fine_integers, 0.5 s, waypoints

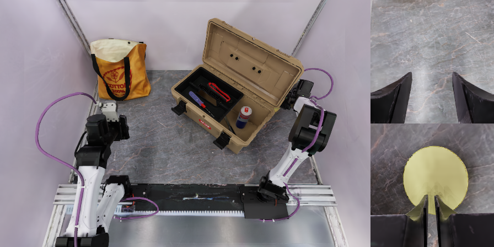R 458 -428 59, 71 9 -70, -24 -90 -36, 9. L 229 310 213, 84 2 -55, 2 -100 0, 56. Camera -166 9 954, 49 3 -87, 1 -100 -3
45826,-42815,5935,-26350,5304,-10637,946,22871,30965,21263,-27516,-192,-14905,5609

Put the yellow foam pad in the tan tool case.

45818,-42381,6212,-26277,5421,-10673,908,22877,30958,21292,-27518,-169,-14938,5644
